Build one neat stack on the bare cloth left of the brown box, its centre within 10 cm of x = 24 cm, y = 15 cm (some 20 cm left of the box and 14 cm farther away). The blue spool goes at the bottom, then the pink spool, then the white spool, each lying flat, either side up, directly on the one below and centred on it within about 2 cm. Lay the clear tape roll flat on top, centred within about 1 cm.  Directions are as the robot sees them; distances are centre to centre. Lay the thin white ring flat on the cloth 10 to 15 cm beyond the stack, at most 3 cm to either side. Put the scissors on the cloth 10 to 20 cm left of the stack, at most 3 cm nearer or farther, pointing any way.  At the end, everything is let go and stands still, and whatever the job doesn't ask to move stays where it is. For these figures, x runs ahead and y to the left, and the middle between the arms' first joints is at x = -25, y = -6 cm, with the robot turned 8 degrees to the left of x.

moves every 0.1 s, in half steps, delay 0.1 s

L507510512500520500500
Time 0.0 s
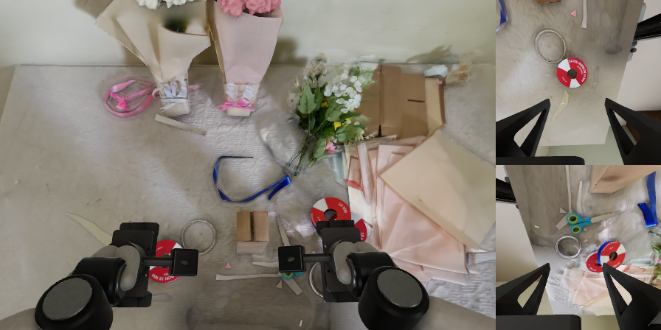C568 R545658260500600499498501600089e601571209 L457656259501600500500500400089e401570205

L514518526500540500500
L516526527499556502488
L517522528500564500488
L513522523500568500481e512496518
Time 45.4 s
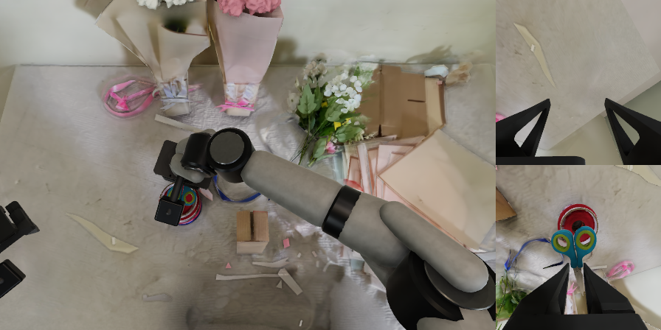C568 R470657303486598514405483527023e550584248 L393657268499600500428500431088e399563197

R370562460503518509490e414568496
R380570460502518508490
R401566469502514508490
R414554475502508508490
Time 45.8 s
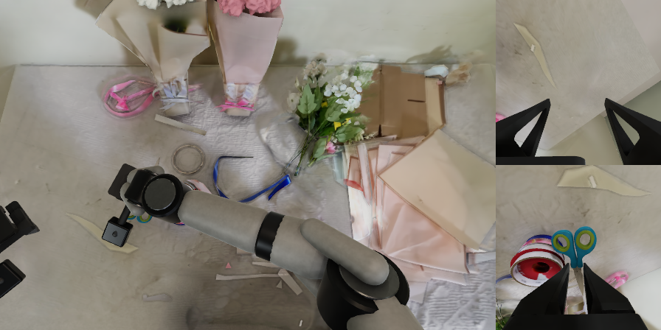C568 R448670297485597518410479538023e534595247 L393657268499600500428500431088e399563197

R439546487503506507490
R458542491501506506490
R473536497
R482530502
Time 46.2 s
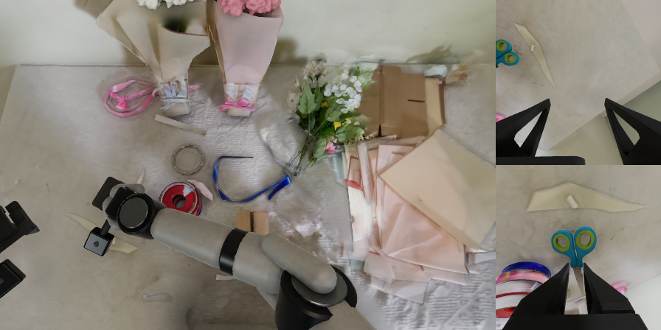C568 R438680294484597520412477542023e523600244 L393657268499600500428500431088e399563197

R483520503
R483514501
R484510499
R488508500
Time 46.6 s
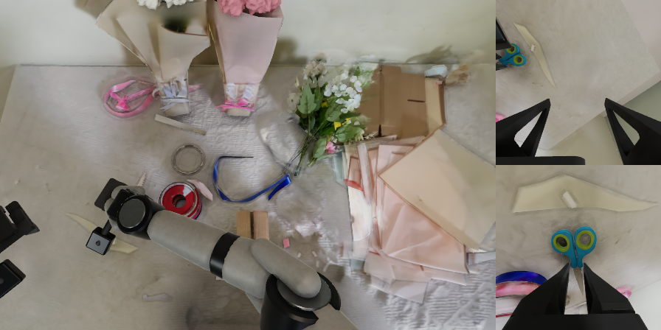C568 R437684295484597520413477543023e519602243 L393657268499600500428500431088e399563197

R491506499501500503517
R491504499501500503517
R491504499501500503515
R491500499
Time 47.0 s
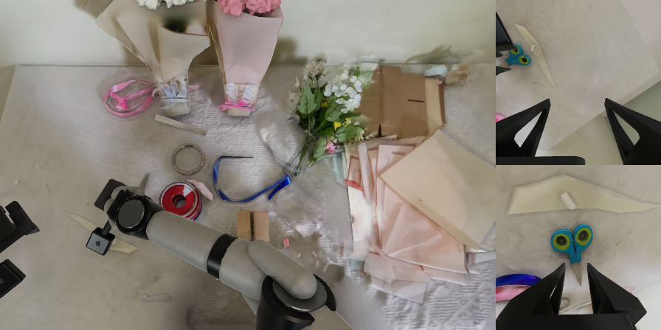C568 R437685295484597520412477543037e518602243 L393657268499600500428500431088e399563197

R496480495
R498462492
R519450479498498499507
R536450466496498492507
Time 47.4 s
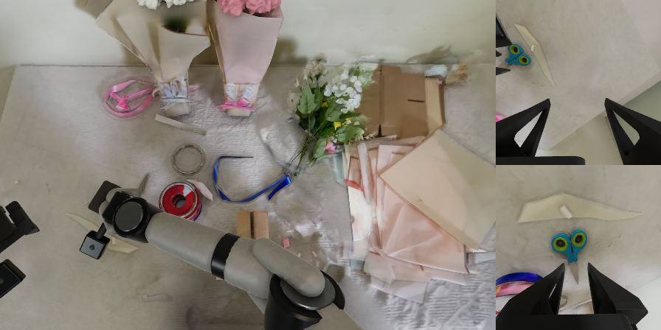C568 R435680292482596519412475541040e522601244 L393657268499600500428500431088e399563197

R557456442488496485537
R567458427483496482534
R563460429483496482531
R557462439487496484515
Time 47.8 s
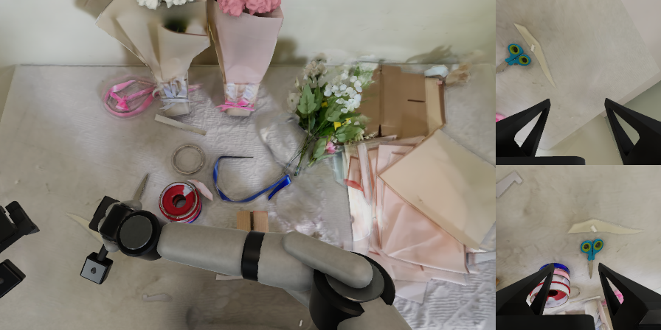C568 R445670278491599508409488539079e534596247 L393657268499600500428500431088e399563197

R546468451492496487507
R537472458492498490500
R527482470494500494500
R520486480
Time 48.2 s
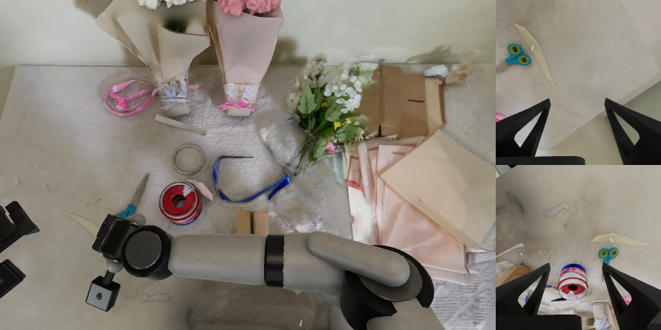C568 R453664267499600500407499536089e541591248 L393657268499600500428500431088e399563197

R513496492
R506500499e497488501
Re494488501
R499500509
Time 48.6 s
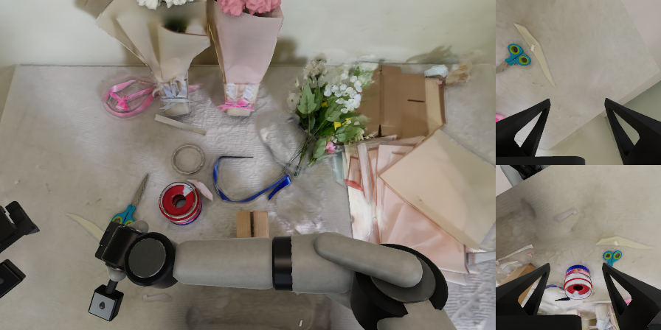C568 R456663264500600499406501535089e543589248 L393657268499600500428500431088e399563197

R496500509
R496500507
R497500505
hold
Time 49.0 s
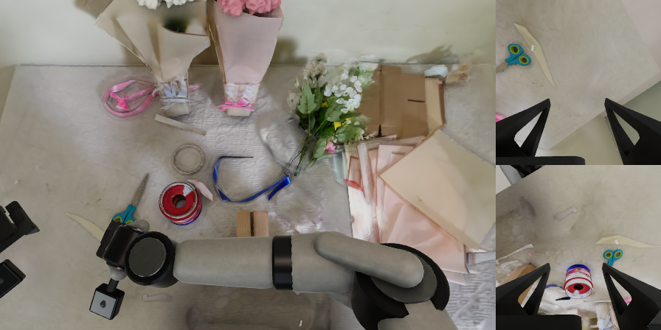C568 R456663264500600500407500536089e543589248 L393657268499600500428500431088e399563197

hold
hold
hold
hold
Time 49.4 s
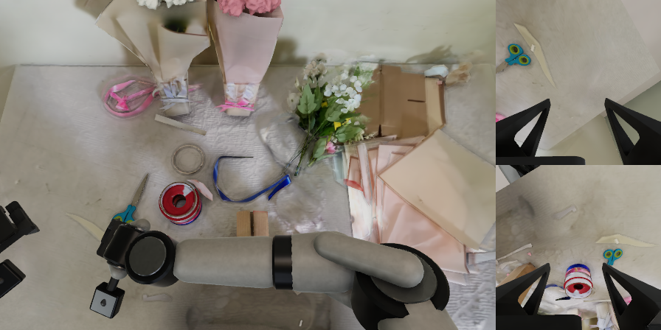C568 R456663265500600500407500537089e543589248 L393657268499600500428500431088e399563197

hold
hold
hold
hold
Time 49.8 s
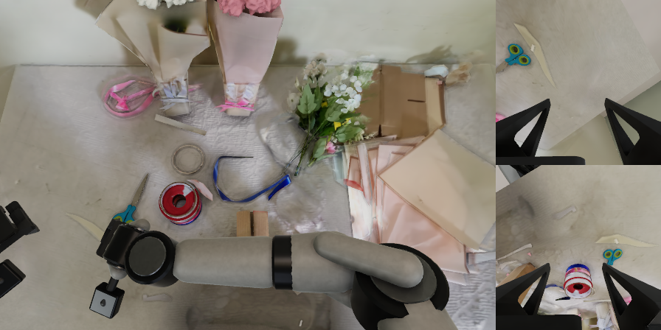C568 R456663265500600500407500536089e543589248 L393657268499600500428500431088e399563197

hold
hold
hold
hold
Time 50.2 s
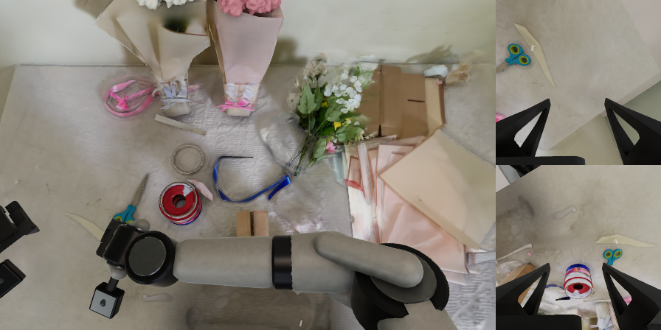C568 R456663265500600500407500536089e543589248 L393657268499600500428500431088e399563197

hold
hold
hold
hold
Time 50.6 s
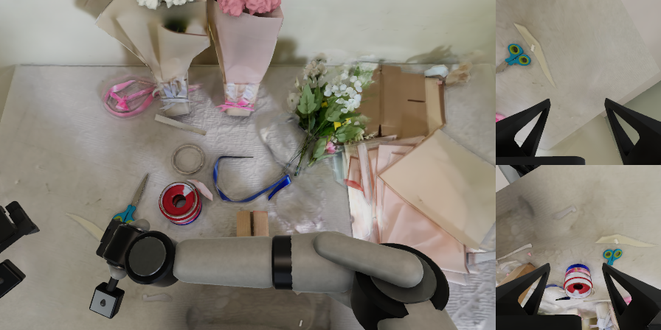C568 R456663265500600500407500536089e543589248 L393657268499600500428500431088e399563197

done
